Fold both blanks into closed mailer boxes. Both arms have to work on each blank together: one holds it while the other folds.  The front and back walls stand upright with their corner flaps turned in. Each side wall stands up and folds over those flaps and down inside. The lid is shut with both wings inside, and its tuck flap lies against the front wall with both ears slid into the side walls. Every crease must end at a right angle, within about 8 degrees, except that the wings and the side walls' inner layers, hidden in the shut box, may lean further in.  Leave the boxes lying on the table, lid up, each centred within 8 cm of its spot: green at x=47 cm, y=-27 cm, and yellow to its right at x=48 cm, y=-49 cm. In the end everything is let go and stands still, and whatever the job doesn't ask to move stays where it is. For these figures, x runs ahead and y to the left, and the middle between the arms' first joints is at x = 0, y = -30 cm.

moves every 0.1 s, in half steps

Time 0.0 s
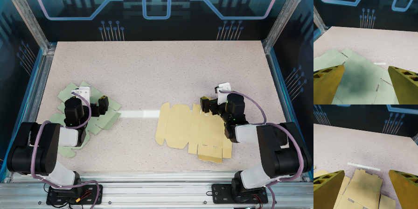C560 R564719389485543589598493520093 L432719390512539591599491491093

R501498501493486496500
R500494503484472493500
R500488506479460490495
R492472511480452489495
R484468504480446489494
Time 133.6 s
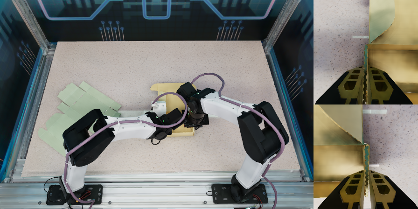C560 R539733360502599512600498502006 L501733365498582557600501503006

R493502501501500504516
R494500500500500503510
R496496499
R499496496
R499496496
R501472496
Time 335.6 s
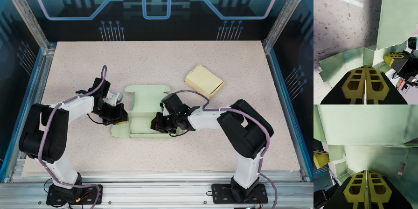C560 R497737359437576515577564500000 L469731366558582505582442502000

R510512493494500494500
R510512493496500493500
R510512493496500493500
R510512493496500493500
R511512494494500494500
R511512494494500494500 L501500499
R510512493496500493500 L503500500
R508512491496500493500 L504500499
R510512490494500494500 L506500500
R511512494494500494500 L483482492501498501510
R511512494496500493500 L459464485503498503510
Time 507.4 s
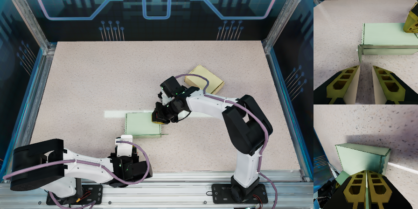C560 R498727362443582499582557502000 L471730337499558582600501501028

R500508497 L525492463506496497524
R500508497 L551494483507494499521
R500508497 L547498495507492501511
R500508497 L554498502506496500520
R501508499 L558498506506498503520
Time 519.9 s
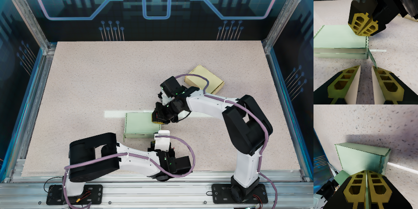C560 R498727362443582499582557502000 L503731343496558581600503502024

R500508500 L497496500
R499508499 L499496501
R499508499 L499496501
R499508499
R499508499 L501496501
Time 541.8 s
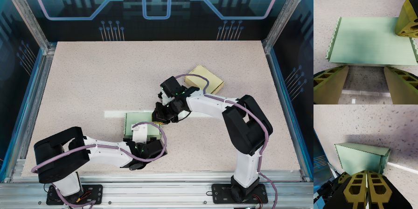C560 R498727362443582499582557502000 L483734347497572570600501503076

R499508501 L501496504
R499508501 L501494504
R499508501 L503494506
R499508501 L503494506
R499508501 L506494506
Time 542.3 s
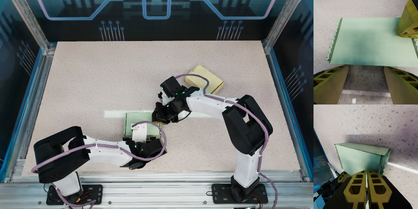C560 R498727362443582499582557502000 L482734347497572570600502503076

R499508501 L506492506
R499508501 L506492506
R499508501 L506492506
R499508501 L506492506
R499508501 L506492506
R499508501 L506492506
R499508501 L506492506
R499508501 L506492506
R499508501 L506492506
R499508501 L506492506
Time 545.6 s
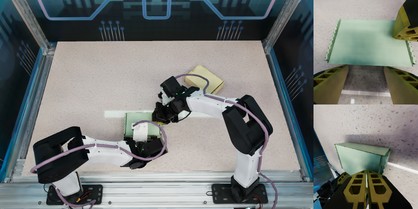C560 R499727362443582499582557502000 L484733348498571570600499503076

R499508501 L500506472
R499508501 L497508469
R499508501 L493514465496502507500
R499508501 L486522466493504513500
R499508501 L480528466490504516500
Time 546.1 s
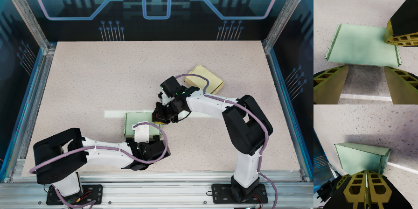C560 R499727362443582499582557502000 L487730347500567574600494506076

R499508501 L477532466487506516500
R499508501 L477534466486508517500
R499508501 L477534466486508520500
R499508501 L477534466486508520500
R499508501 L477534469486508517500
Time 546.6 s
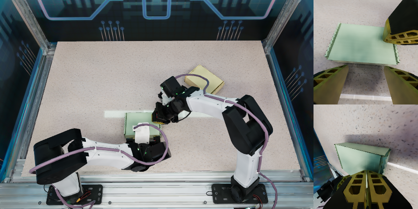C560 R499727362443582499582557502000 L487730346500567574600494505076

R499508501 L476530476487506516500
R499508501 L479528482489504511500
R499508501 L481526485490502510500
R499508501 L489520489493502507500
R499508501 L496514493496502504500
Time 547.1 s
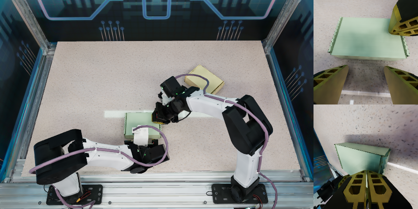C560 R499727362443582499582557502000 L485732344498570571600500503076

R499508501 L497510497
R499508501 L499506499
R499508501
R499508501
R499508501
R497494500
R497480500
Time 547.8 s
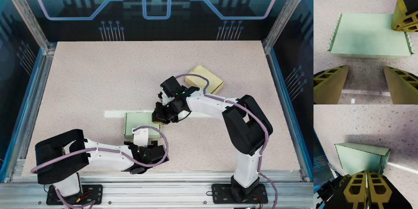C560 R499727362443582499582557502000 L484734343497571570600501503076

R497466500 L502498513
R499450501 L502496521501504499500
R507428501 L500496525
R514408503506498508500 L500496525
R523398503510496515500 L505494527
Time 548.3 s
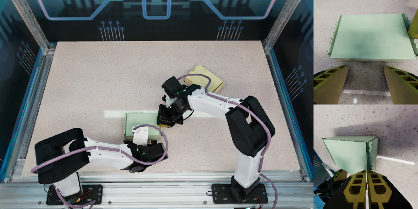C560 R504727357452587492588548496000 L483734345497572570600504501076

R523390508517496522500 L507492527
R523392508523494528500 L506494528503502494500
R523402500520492528500 L503494528501504493500
R525416497520490528500 L503494537501506493500
R525422500520490528500 L505492547501510493500
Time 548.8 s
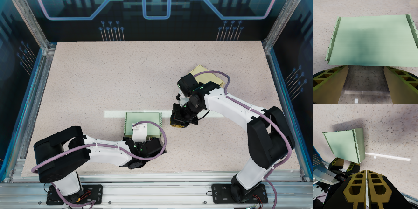C560 R519717352454589493589545493000 L482735348497572569600505499076

R527426498519490530500 L509486556503510491500
R524424498520488531500 L515484562504512490500
R528428497522488532500 L518482559506512491500
R532432493522488532500 L518484556506512491500
R537434491522488532500 L519486552506510491500
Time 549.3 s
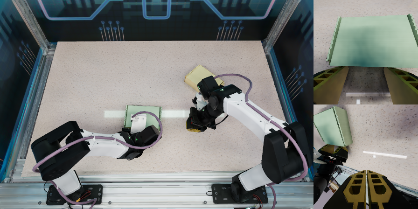C560 R532714346455589492589545492000 L481735356500573569600505495076

R510438504523486531500 L520488562506510491500
R485444516523486531500 L523486570504510490500
R463448526524486529500 L528480583506510489500
R459450530524490529500 L531478589506510489500
R459450533524492529500 L533478592507510490500
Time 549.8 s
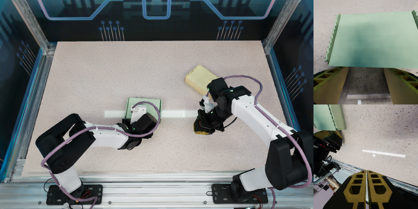C560 R539713343454588491589546493000 L481736366502574568600505492076

R459450533524492529500 L533478594507510490500
R461452534523492528500 L534476597507510490500
R466460534521494524500 L529478596507510490500
R472466534517496520500 L526478576507508490500
R479474530516500515500 L526478568507508490500
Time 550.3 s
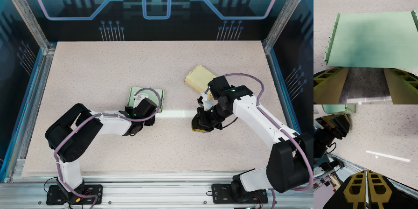C560 R535708344446584494584554499000 L483736381504574567599504489076

R486484523511500508500 L525478563507508490500
R494494514507502504500 L525478566508506491500
R499500507 L520478562508504491500
R501502504 L518478554508504491500
L517478548506504491500
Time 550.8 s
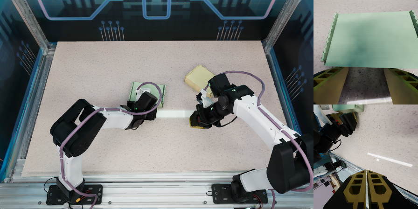C560 R533707347443582498582558503000 L485736387506574567599504487076

R504502499 L516478547506504491500
R504502499 L515478548507502493500
R503502497 L512478545507502493500
R503502497 L512476545507502493500
R503502497 L510478538507502493500
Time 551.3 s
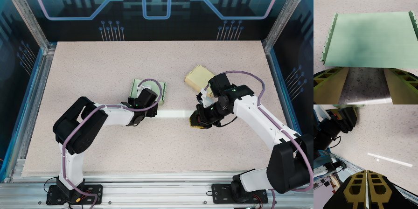C560 R533707347443582498582558502000 L486736391507574567599503486076

R503502497 L510478532507502493500
L510478530507500493500
R501502499 L510478530506500491500
R501504499 L510478530506500491500
R501504499 L509478528506500491500
R501504499 L507480524506500494500
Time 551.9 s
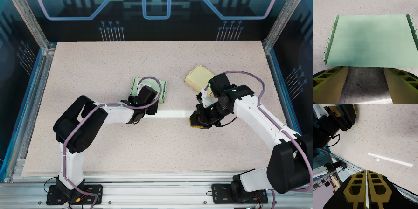C560 R533706347442582498582558502000 L486736393508573567599502486076

R501504499 L507486515504500496500
R501504499 L506490508
R501504499 L504494504
R501504499 L503496503
L503496503
L503496503
L501498501
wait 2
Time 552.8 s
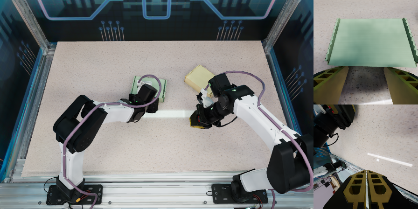C560 R534707347443582498582557502000 L487734395509572568599501485076

hold
L501496493
L501494482
L497488466
L495482451
L492476439508498500500
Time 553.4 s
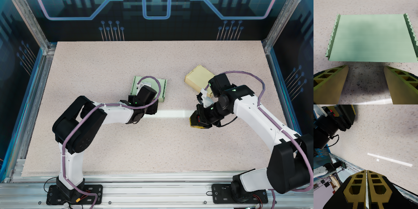C560 R534707347443582498582557502000 L486735393509573568599501485076

L497468441517498497500
L495466451521496496500
L493468468521494496500
L491468477521492496500
L491468480520492494500
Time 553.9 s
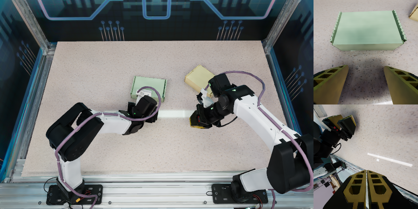C560 R534707347443582498582557502000 L487733384511568572598502483076

L494470477520492494500
L493472476520494494500
L493474476520494494500
L493474479518494496500
L494472486516494496500
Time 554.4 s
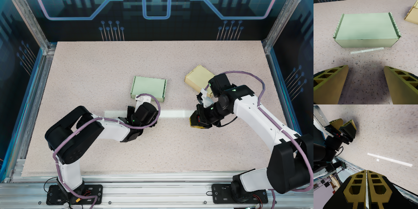C560 R534707347443582498582557502000 L487733381512563576599502483076

L493472490513494496500
L491474492510494496500
L490478490508494497500
L489480489507494499500
L489480489507494499500
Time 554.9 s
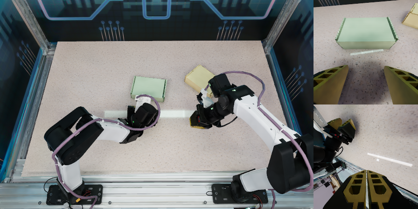C560 R534707347443582498582557502000 L487731381512560579599501484076

L491484492504496499500
L496490496
L497498497
L497504497
L499504496
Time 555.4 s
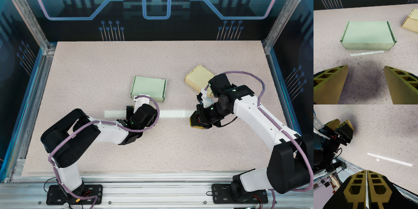C560 R534707347443582498582557502000 L486729380511558580599501486076

hold
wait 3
L504482510500500500495
L506462520500500500495
L510446538500500500494
L513434558500500500494
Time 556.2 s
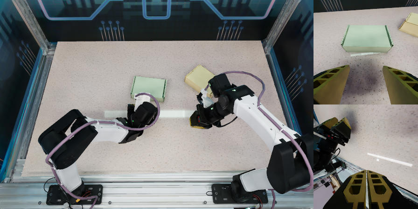C560 R534707347443582498582557502000 L488724382512557581599500486069

L512448559499502501494
L502474549496502504494
L500498531493506507494
L504508524490506507494
L506510525492506506494
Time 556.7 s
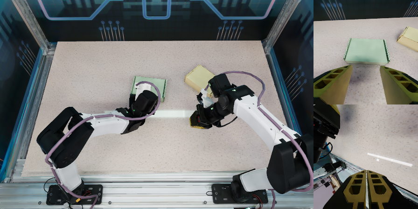C560 R534707347443582498582557502000 L488717389511555583599499488058

L506510528492506506494
L505516530492506506494
L505524527490506507494
L506526520490506507494
L506524514490506507494
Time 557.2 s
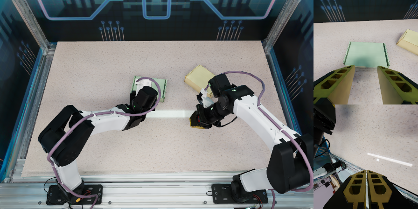C560 R534707347443582498582557501000 L489716392511555583599499488047

L504522513492506506494
L504522513492506506494
L504522513492506506494
L503520508493506504494
L500514503494504503494
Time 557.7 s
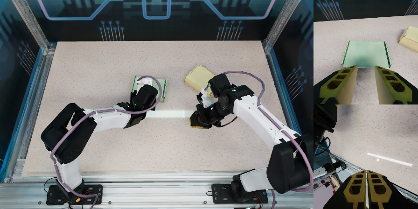C560 R534707347443582498582557501000 L489718393511557581599500486037

L501506501496502501494
L501500501499500501494
L501498501500500500494
L499500499500500500494
L499502499500500500494
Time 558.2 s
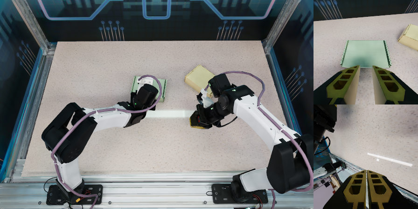C560 R534707347443582498582557501000 L490718393512559580599501485025

L497500500500500500494
L497500500500500500494
L497500500500500500494
L499500499501500499494
L499500499501500499494
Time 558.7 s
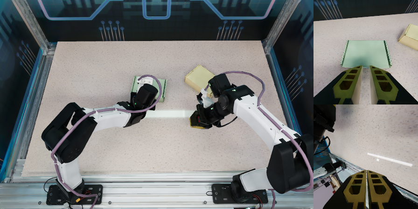C560 R534707347443582498582557501000 L489718394512559580599501485015

L499500499500500500495
L499500499500500500495
L499500499500500500495
hold
hold
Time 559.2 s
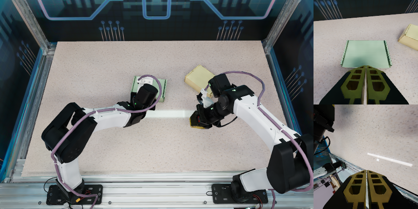C560 R534707347443582498582557501000 L489718394512559580599501485002

hold
hold
L502508527500500500496
L505516552
L509520571
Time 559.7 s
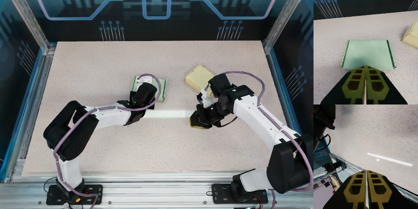C560 R534707347443582498582557501000 L488720395511560579599502485000

L516506558
L522494549507502496500
L526488545508502494507
L526492551508502494500
L522496549507502493500
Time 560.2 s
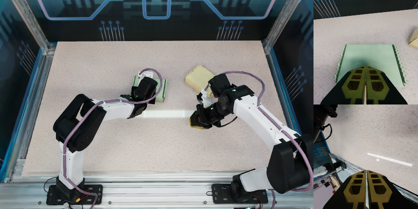C560 R534707347443582498582557501000 L489725404510561579599503486000

L519496541506502494500
L519494535506502494500
L522492532508502494500
L520494531508502494500
L519494527507500496500
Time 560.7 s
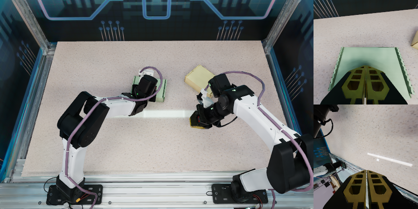C560 R534707347443582498582557501000 L490726408510561579599502485000

L516494524506500494500
L514498522504500496500
L513498521504500496500
L513500521
L513500518
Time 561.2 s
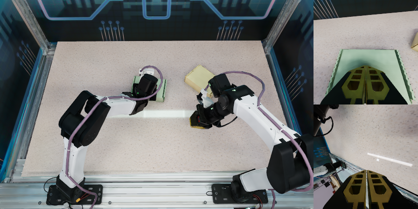C560 R534707347443582498582557501000 L490726409511560579599502486000

L513500515
L511500514
L511500514
L511500514
L509500511
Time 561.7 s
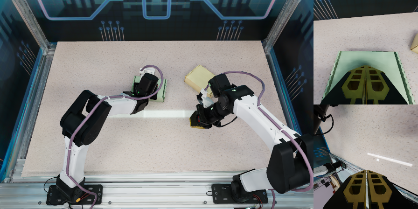C560 R534707347443582498582557501000 L491726410511559580599501486000

L506500506
hold
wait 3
L500504500
L500506500
L501508501
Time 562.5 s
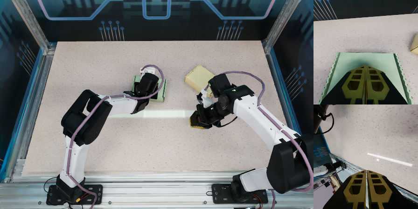C560 R534707347443582498582557501000 L492726411512558580599500486000

L500510503
L499512504
L497512503
L497512503
L497512503
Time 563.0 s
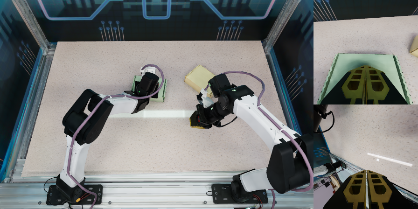C560 R534707347443582498582557501000 L492726413512557581599500486000

L496512501
L496512499
L496512496
L493512496
L493512496
L494510494
L493512496
L494510497
L496510496
L496510496
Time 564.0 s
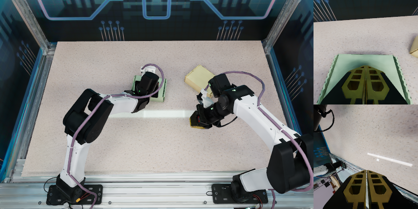C560 R534707347443582498582557501000 L492726413512557581599500485000

L496510496
L496510496
L496510496
L497504497
L496496499
L497486500
L497476500
R500500500500500500523 L497458486499500501520
R500498500500500500523 L495440470501500501520
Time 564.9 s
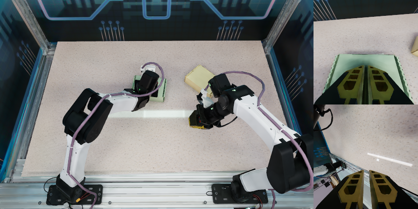C560 R534707347443582498582557501016 L492726413511560579599501486013

R500500500500500500536 L494430443503500500536
R500498500500500500523 L496420421506500497525
R500498500500500500512 L499410412508500494513
R500500500500500500523 L508404418514498491525
R500498500500500500523 L505408429517496489524
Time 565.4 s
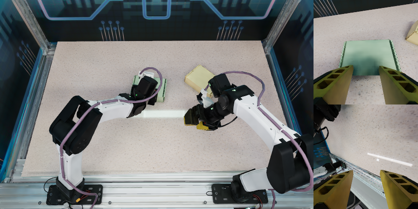C560 R534707347443582498582557501061 L489722399511565575598504482061

R500498500500500500512 L498420442517494489513
L494430452515492490500
L498434467517492491500
R499498501500500500523 L501436473518492490522
R499498501500500500523 L503436475517492489522
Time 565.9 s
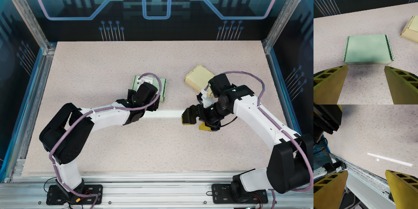C560 R534707347443582498582557501084 L488719391511565575598505482083

R500498503500500500512 L501436476517492489512
L501434479518492487500
L501434479518492487500
L501438479517494489500
L501438479517494489500
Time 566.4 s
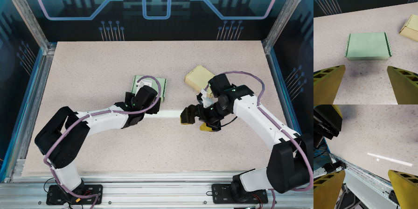C560 R534707347443582498582557501090 L487718387510565575598504483089

L504440484517494489500
L504442490517494489500
L506444494517494489500
L504444496517494489500
L504444496517494489500
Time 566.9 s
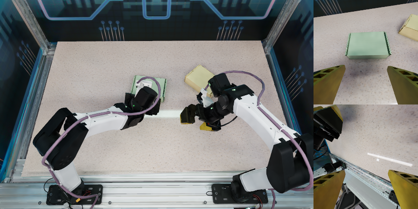C560 R534707347443582498582557501090 L487717386510565575598504483089

L504444496517494489500
L504448499517494489500
L503460503514496491500
L503478506508496494500
L503490506504498496500
